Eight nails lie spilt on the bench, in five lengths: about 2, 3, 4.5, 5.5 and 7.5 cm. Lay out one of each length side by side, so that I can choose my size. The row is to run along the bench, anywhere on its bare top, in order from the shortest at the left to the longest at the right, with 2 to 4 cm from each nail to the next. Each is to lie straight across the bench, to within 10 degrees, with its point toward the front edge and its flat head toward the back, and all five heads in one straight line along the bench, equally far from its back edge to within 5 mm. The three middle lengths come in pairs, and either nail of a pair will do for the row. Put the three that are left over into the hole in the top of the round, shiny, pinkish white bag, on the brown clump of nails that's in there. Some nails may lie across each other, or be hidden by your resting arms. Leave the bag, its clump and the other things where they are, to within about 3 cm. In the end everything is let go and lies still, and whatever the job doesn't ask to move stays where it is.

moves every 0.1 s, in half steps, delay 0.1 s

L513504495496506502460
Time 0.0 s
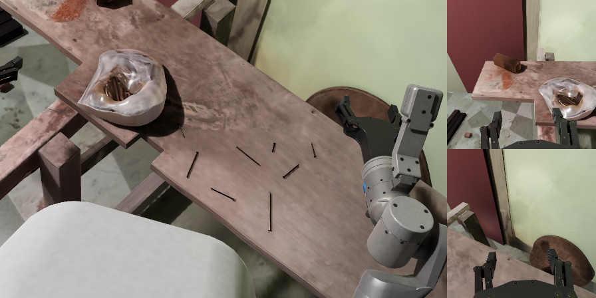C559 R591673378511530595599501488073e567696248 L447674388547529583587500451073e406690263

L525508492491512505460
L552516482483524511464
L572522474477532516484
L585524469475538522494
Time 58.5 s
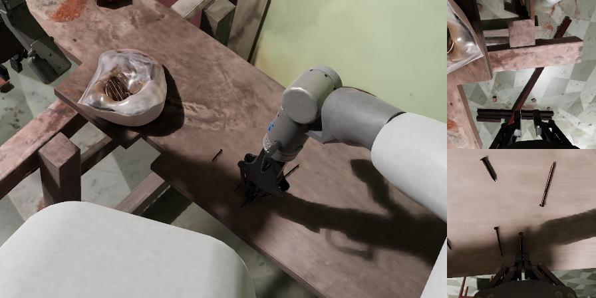C559 R551717353488598486580501440003e583605300 L450691389501600500436500423018e407604323

R504502500
hold
hold
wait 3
R502498499500498500516
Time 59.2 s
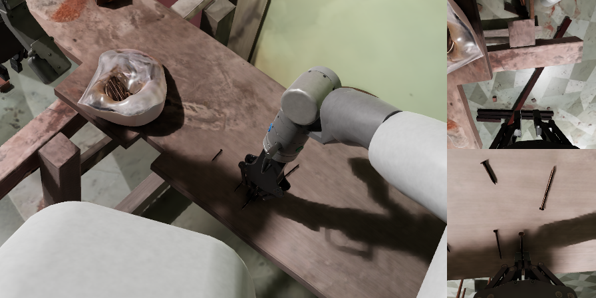C559 R551717353489598486580500441003e582605301 L450691389501600500436500423018e407604323

R502498499500500500516
R501494502500500500511
R501492502
R520484517502506499500
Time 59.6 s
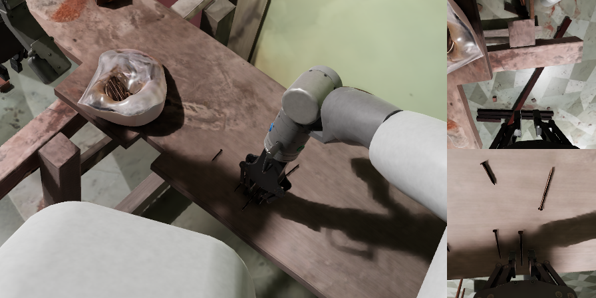C559 R552717353489598486581500441018e582604300 L450691389501600500436500423018e407604323

R538480530505512497500
R563486548506518495500e522516495
R578494559507522492500e521530501
R567508551506520495500
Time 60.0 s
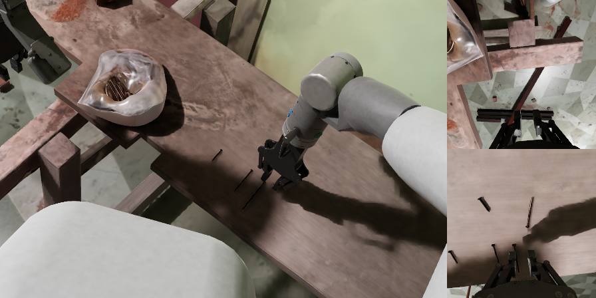C559 R561713360492599490575500434018e584606300 L450691389501600500436500423018e407604323

R552516539505516497500
R528518519502508499500
R510516506
R500510500
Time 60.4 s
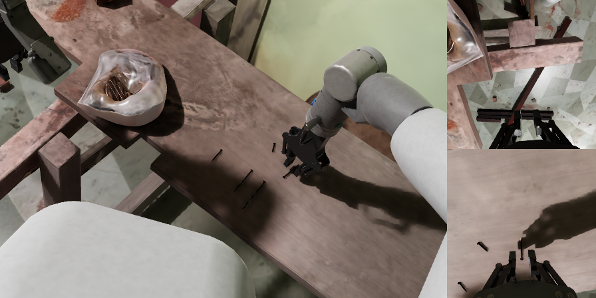C559 R570716367493600494569500427018e585611301 L450691389501600500436500423018e407604323

R499504498
hold
hold
R499508498500500500495
R498514496500500500495
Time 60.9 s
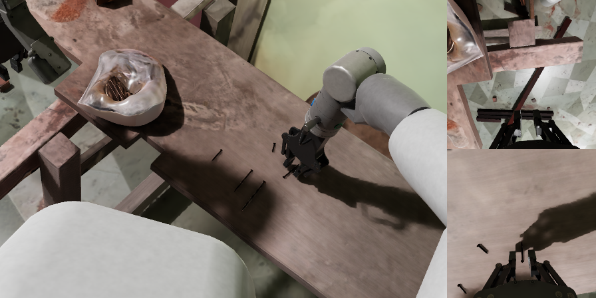C559 R570716367493600494569500427017e584612301 L450691389501600500436500423018e407604323

R500516496500500500494
R500514496500500500495
R501510497500500500495
R498510496498500501495
